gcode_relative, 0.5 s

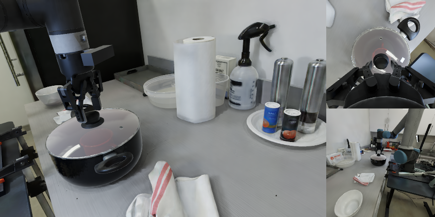R 379 -162 164, 0 0 -100, -79 -61 0, 60. Camera 256 -678 387, 51 74 -43, 79 -60 -10

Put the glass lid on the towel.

G91 G1 X-0.2 Y-0.1 Z-0.3 A0.0 B0.0 C0.0 S20.3
